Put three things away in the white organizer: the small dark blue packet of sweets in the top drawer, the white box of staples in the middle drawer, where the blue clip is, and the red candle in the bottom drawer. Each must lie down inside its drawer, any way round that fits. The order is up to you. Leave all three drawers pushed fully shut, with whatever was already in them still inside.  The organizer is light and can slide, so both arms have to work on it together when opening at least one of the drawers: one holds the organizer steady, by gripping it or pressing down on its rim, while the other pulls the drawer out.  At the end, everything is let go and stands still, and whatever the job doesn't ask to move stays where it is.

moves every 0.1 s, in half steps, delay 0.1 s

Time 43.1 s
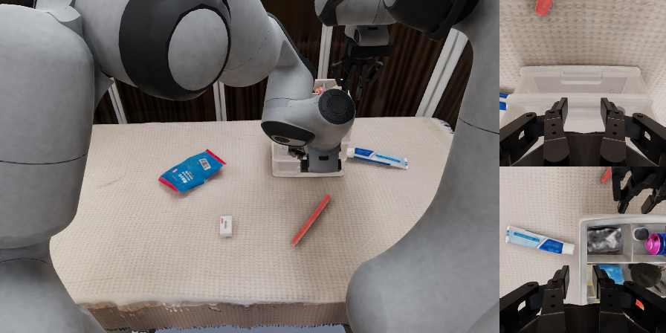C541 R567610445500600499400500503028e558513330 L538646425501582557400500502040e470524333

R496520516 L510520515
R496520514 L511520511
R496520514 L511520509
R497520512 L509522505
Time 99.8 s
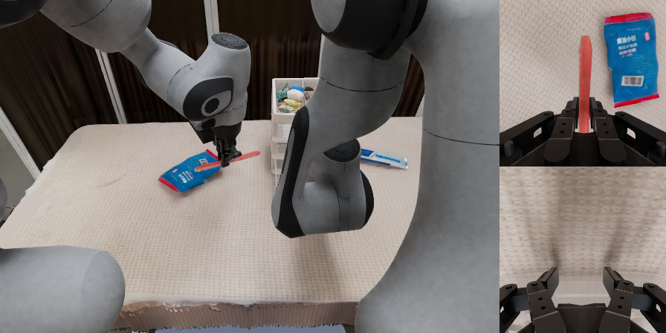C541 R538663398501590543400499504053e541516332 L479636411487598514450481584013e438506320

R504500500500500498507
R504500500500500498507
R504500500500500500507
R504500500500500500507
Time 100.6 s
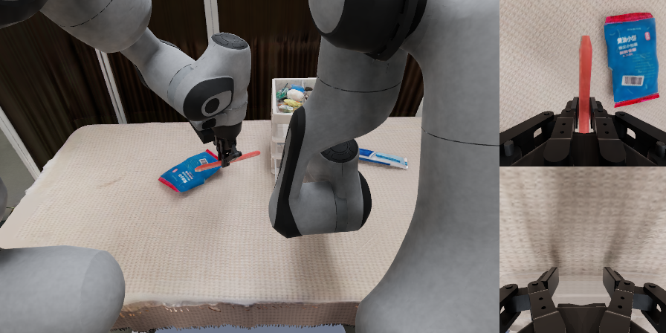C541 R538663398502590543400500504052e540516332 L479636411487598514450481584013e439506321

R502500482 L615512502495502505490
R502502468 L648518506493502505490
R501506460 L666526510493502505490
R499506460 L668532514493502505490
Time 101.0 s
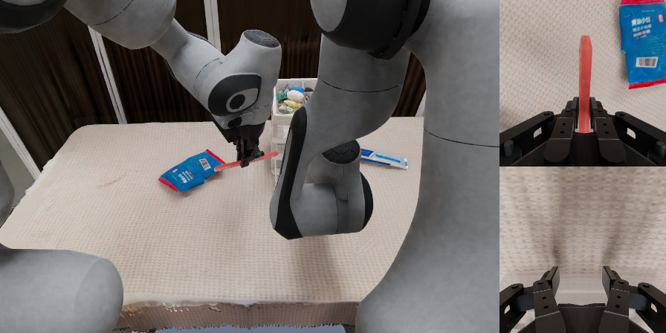C541 R539663397502590543400500504049e541515332 L491635409485598513450480584013e441507323

R498506464 L663534518493502507490
R511498473496502500500 L651534520493500507490
R524488481 L638530523495500505490
R554470484492502501500 L616526524
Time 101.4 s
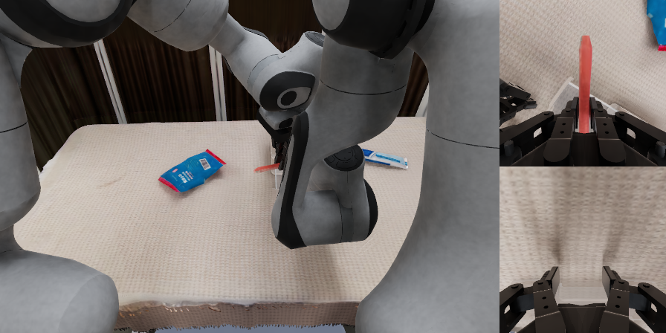C541 R539663392502590543400500503049e541515331 L516637407481598511451481585013e450515334

R581456483488500501500 L596522526498500504490
R599446482486500502500 L566518524
R603438480486498502500 L544514523
R591442479488498503500 L523510523
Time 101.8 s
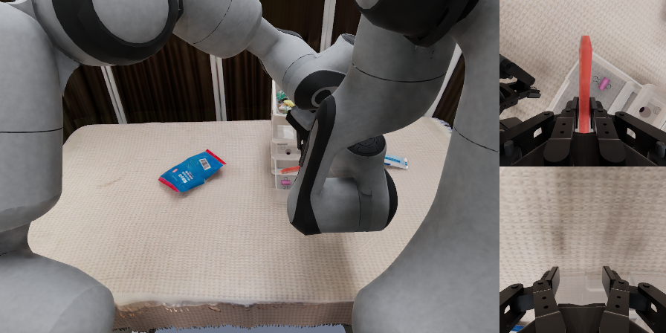C541 R550657391502592539400501504049e549509322 L533639408479598508451483586013e458523341

R575452477490498501500 L510508519
R551468480492498501500 L502506518
R530484481492500501500 L500504516
R514498486494502503500 L500504514
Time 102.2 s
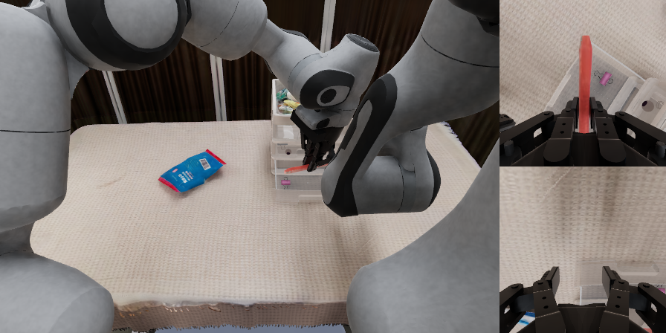C541 R562649389502593536400501503049e557503309 L535640409479598508451483586013e460525343

R503506488494502501500 L501504512
R501510492494502501500 L503506510
R499512492 L503506506
R499510494 L503504504
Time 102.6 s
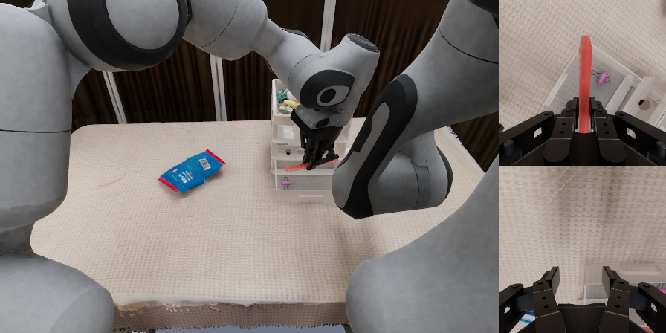C541 R563648388502594535400501503049e558503306 L535640410479597509452482586013e460526343

R498510496
R500508498
R504506500
R504504502
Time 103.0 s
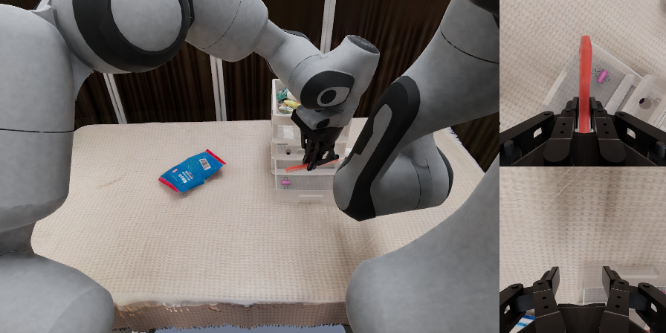C541 R563648387501594533400500503049e558503306 L535641411479597509452482586013e460527344

R503504504
R501502506
R499502506
R500504504
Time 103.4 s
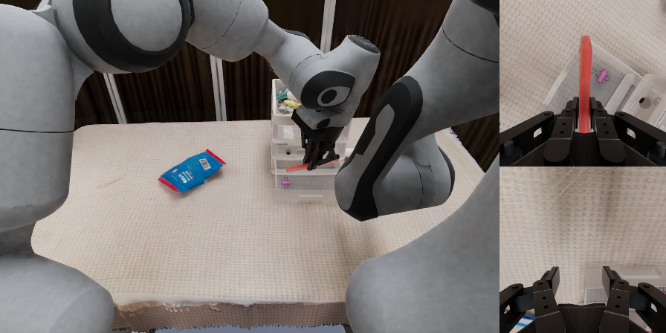C541 R563648387501594533400500504049e559503306 L535641411479597509452482586013e460527344

R500504502
R498506500
R498506500
R500504500
R500504502
hold
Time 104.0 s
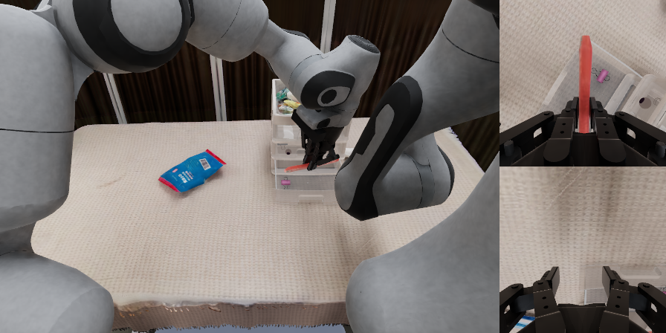C541 R563649387502595532400500504049e559503307 L535641411479597509452482586013e460527344

hold
hold
hold
hold
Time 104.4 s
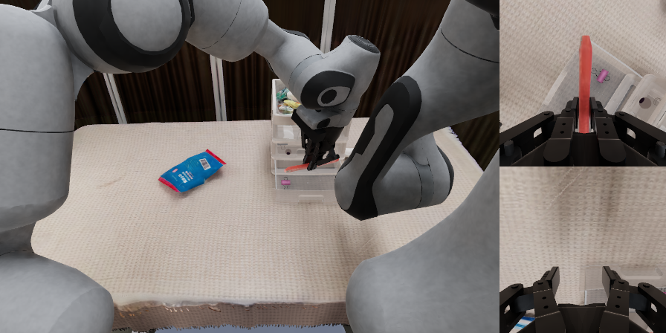C541 R564649388502595532400500504049e559503307 L535641411479597509452482586013e460527344

hold
L496514498
L496530500
L494552499
L496572502
L501574512500500496490
L506570521503502490490
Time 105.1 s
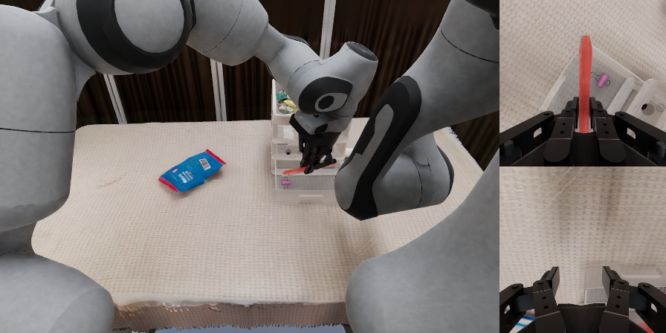C541 R563649388502595533400500504049e559503307 L534644410477597509452481585013e460527344

L509558527506502487490
L509550529508500483490
L508548521511500479490
L505546513511500477490
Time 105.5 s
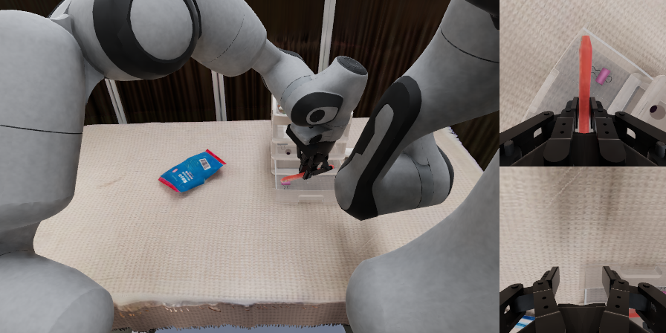C541 R563649388502594533400500504049e559503307 L534652414482598512451480585013e461531347

L502542504509500479490
L500538502508500481490
L498532502508500483490
L498528502508500483490
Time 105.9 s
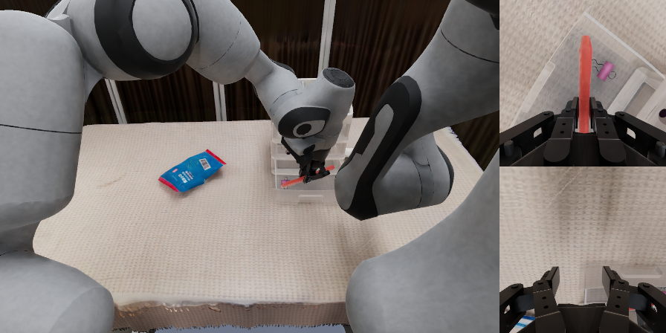C541 R563649388502594533400500504049e559503307 L535657415490598517450480584013e460531348

L498526502506500483490
L498520500506500487490
L496518502506500487490
L498518502506500487490
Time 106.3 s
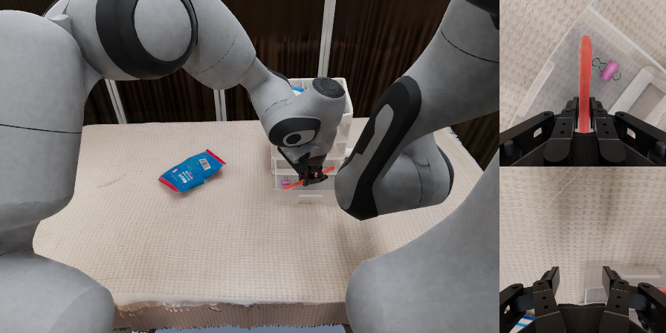C541 R563649388502594533400500504049e559503307 L535660416496598521448480583013e459531349

L498514500503500488490
L496512500501500492490
L498508500501500494490
L500506500
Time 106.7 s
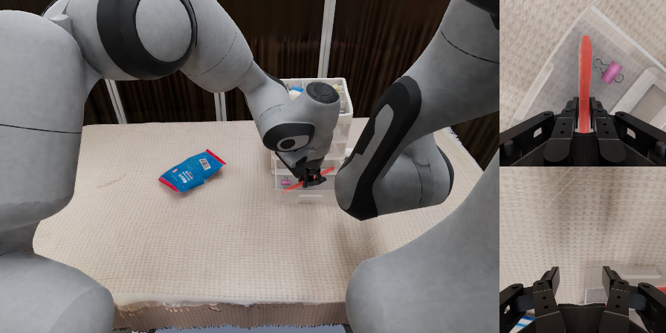C541 R563649388501595533400500504049e559503307 L534662416499597523448480583013e459531349

L500504502
L500506500
L498506500
L496504500
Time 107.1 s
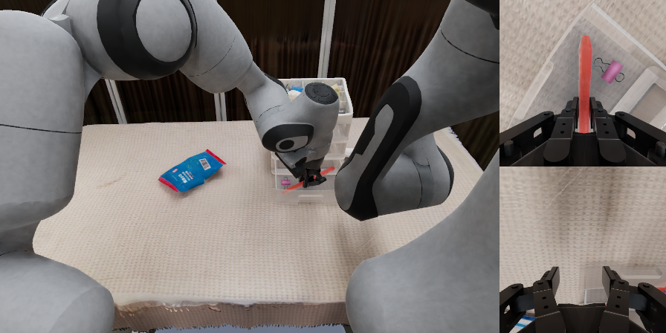C541 R563649388501595533400500504049e559503307 L535662416501597523448481583013e459531349

hold
hold
hold
hold
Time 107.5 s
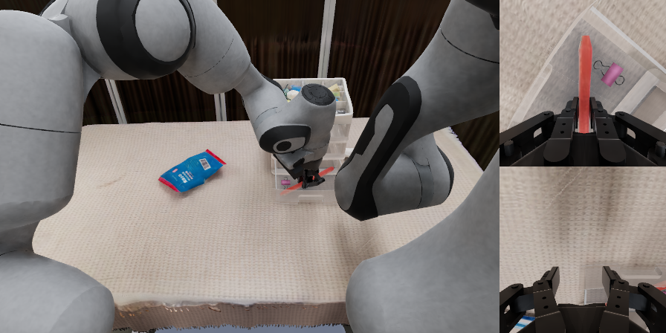C541 R563649388501595533400500504049e559503307 L534663416502597523447481583013e458531349

hold
R498500500500500500491 L502498500500500500514
R498500500500500500491 L502498500500500500513
R500500500500500500491 L502498500500500500513
R498500500 L502500500500500500505
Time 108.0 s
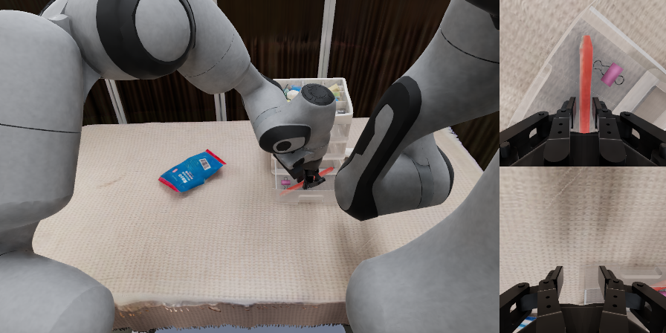C541 R563649388501594533400500504041e559503307 L534663416502597523447481583024e458531349

R500500500
R500500500
hold
hold
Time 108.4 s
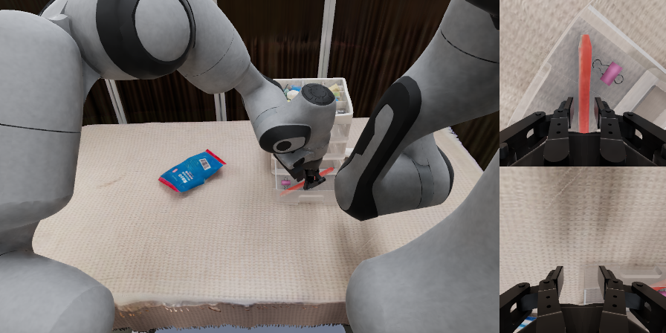C541 R563649388501595533400500503040e559503307 L534662416502597523447481583026e458531349

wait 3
L500488496
L501474494
L500442486
L494412481
L479390473
L464380467
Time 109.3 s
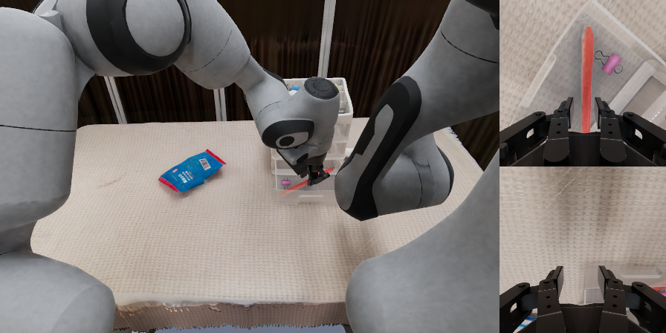C541 R563649388501595533400500503040e559503307 L537656416503597524447481583026e457528347

R481506504504500500500 L425398469491490505500
R461512505 L392420473487480505500
R424524511508498499500 L353444480483470504500
R395536516510496499500 L332460486479466504500
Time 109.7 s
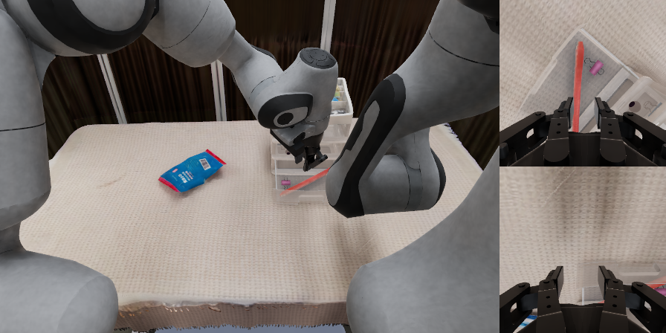C541 R561649388502594535400500505040e556503309 L529642414501597523440483578026e451519339

R385542518512496499500 L322468487480462502500
R391548521510496499500 L322466487480462500500
R418542526508500499500 L329460484480462498500
R439534537508502499500 L333454482480462496500
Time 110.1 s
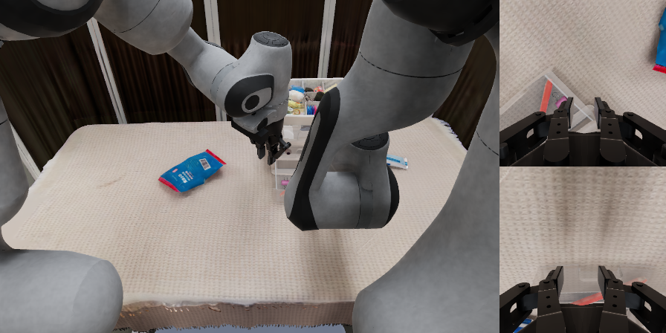C541 R546653389501591540400500503040e549506316 L507638415498599515426489567026e443512333

R465522558510502499500 L351448482482464496500
R483514575512504501500 L365444482484468496500
R495508596512504501500 L393448481487474494500
R501508613510504501500 L414454482489480495500
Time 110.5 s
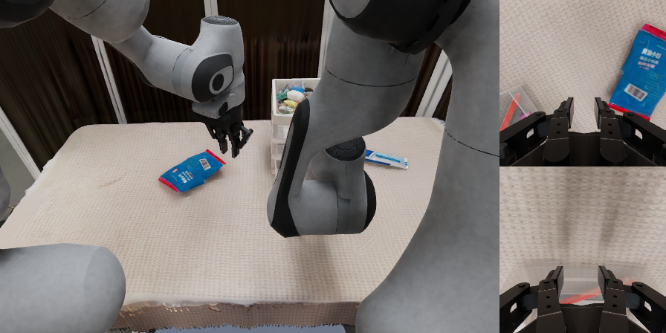C541 R538656395502589545400501502040e542511325 L481631416498600505412496548026e437507324

R505508625510504501500 L442464483491486495500
R508508634510502501500 L460474481493492495500
R509508626508500499500 L482484482495498495500
R509508614508498499500 L492490481495500495500
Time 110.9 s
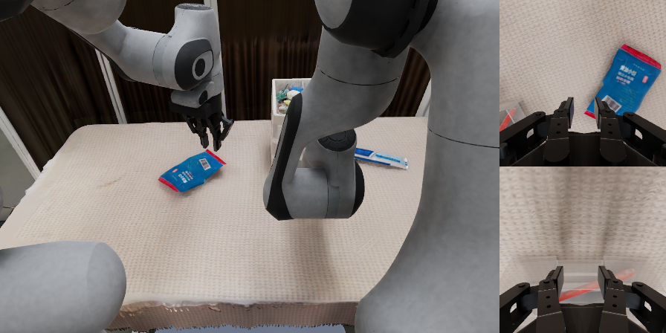C541 R538656409502586550400500505040e541515331 L471627416498600502408497540026e435505319

R509508596506498499500 L498492482495502495500
R506508581 L500492482497502496500
R507508563 L500492484497504496500
R506504551 L500492484497504496500
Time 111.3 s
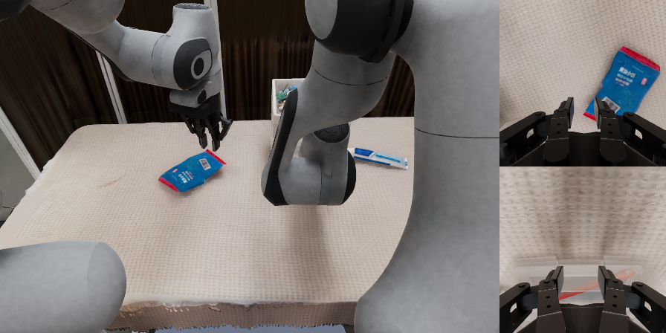C541 R538657421503584554400500506040e541519337 L470627416498600501408498539026e435505319

R507502541 L498492486
R508500535500496500500 L497492492
R507500529 L497494496
R507500525
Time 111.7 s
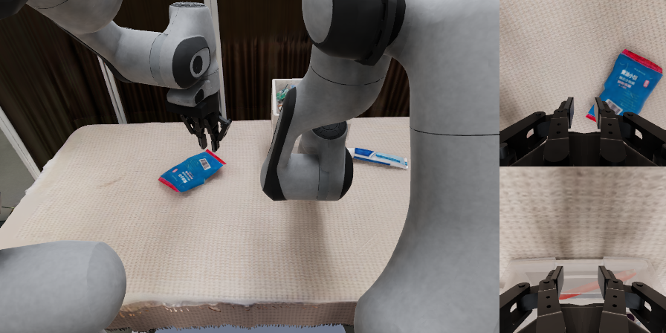C541 R539657424503584554400500506040e540520338 L470626414500600500408500540026e436504317

R505500523
R503500523 L504502500
R504500521 L504504500
R504500521 L504502500
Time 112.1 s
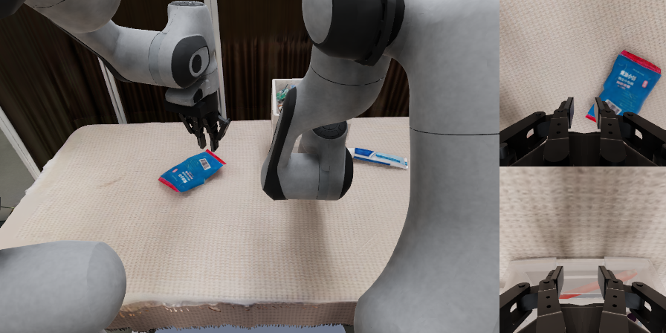C541 R539658425503584554400500506040e540521338 L470625414500600500409500541026e436504316

R504500519 L504502500
R502500514 L504502502
R501500506 L504502502
hold
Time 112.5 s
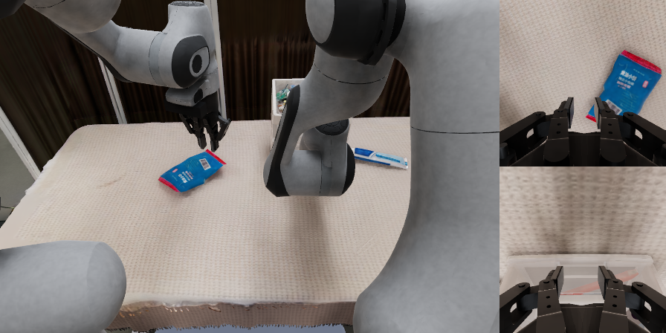C541 R540657427502584554400500504040e542521339 L470625414500600500409500541026e436504316

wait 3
R496494479
R497490461498500500500
R496464435490500501500
R496436413482500500500
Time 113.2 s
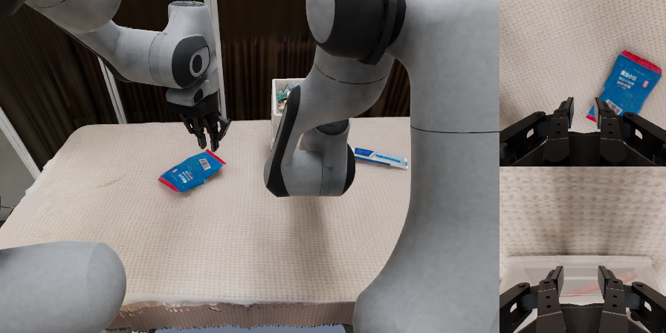C541 R539658427502584554400500504040e542521339 L470625414500600500409500541026e436504316

R495412409478502501500
R495394411478502501500
R487404422483502506500
R484428432487502507500e494444384
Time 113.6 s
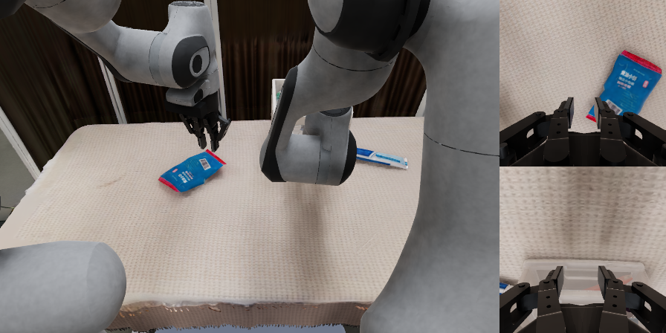C541 R540650419504589544400503503040e539513327 L470625414500600500409500541026e436504316

R487460444491504507500
R493486455495506505500
R496500463497506506500
R500504468497508506500
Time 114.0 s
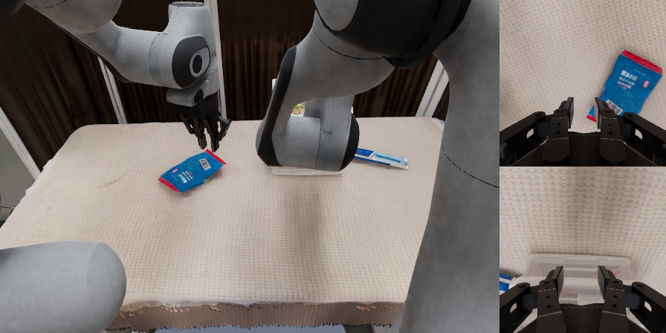C541 R539642415503591542400503501040e538508316 L470626414500600500409500541026e436504317

R499502474497508506500
R499500476499508506500
R494498479499506506500
R494496483499504506500
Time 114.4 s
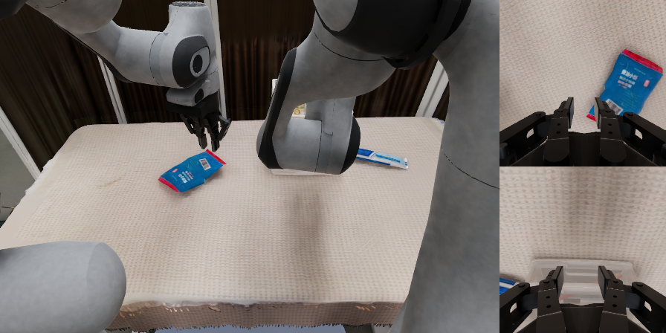C541 R539643413503591540400503503040e538507315 L470626414500600500409500541026e436504317

R493494489
R495494495
R498496500
hold
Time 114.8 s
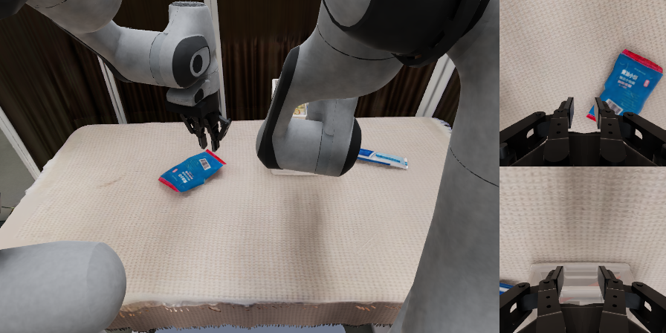C541 R539643411502592540400500504040e539507314 L470626414500600500409500541026e436504317

hold
hold
hold
R502502502
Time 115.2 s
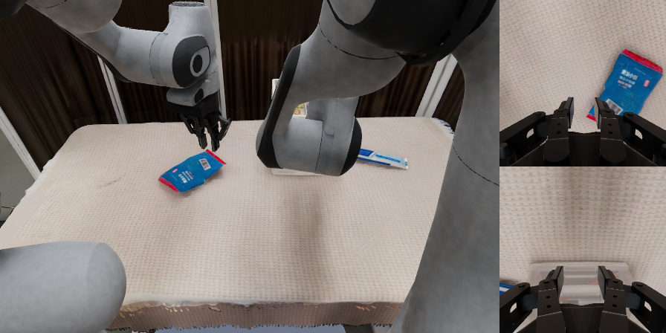C541 R538642411501591540400499504040e539506314 L470626414500600500409500541026e436504317

R504502502
R504502502
R504502502
R504502502
R504502502
R504502502
R504502502
R504502502
R504502502
R502502502
hold
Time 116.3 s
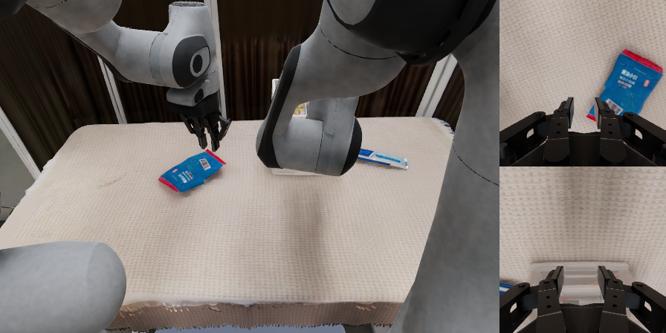C541 R538642411501591540400499504040e539506314 L470626414500600500409500541026e436504317

hold
hold
hold
hold
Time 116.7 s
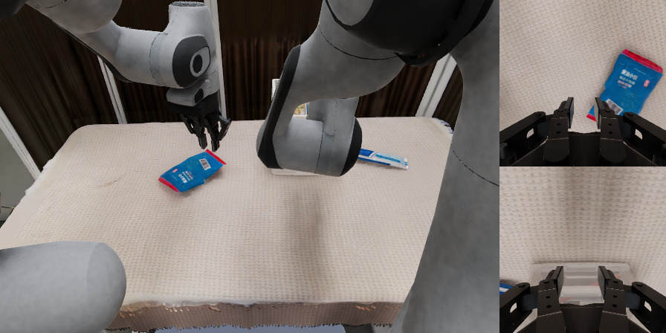C541 R539643411502592540400500505040e539506314 L470626414500600500409500541026e436504317

done
